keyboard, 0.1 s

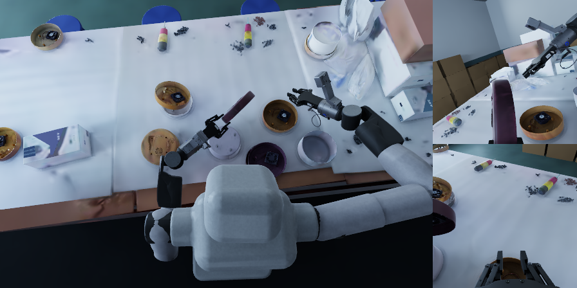R 304 918 538, -60 47 65, 76 9 64, 25. L 16 928 419, 74 7 67, 62 29 -73, 34. Camera 1136, -2 95 32, 100 2 0

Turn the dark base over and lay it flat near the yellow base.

R> a14 r2 w7 i1 e1 j1 L> d3 f1 w6 k5 l4 x34
